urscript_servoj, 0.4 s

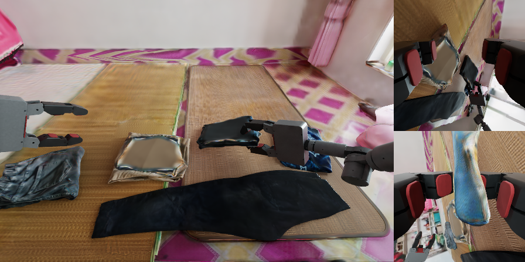R joints -11 62 113 53 84 49 -62, 842 -224 110, 65 65 -38, -27 -27 -92, 3. L joints -125 -46 84 -79 -82 81 -47, 741 484 242, 64 -58 -50, 37 -34 87, 106. Torso joints 423. Base. Head 0 39. Camera 133 0 706, 78 0 -63, 1 -100 0
servoj([-0.1961, 1.0881, 1.9677, 0.9320, 1.4668, 0.8520, -1.0746]) # right
rq_move(249) # right
servoj([-2.1826, -0.7995, 1.4654, -1.3853, -1.4371, 1.4095, -0.8136]) # left
rq_move(0) # left
set_torso([0.423])
set_base([0.000, 0.000, 0.0000])
set_head([-0.0001, 0.6842])

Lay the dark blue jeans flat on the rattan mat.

servoj([-0.3175, 1.1199, 1.9864, 0.8123, 1.4734, 0.8892, -1.0686]) # right
rq_move(255) # right
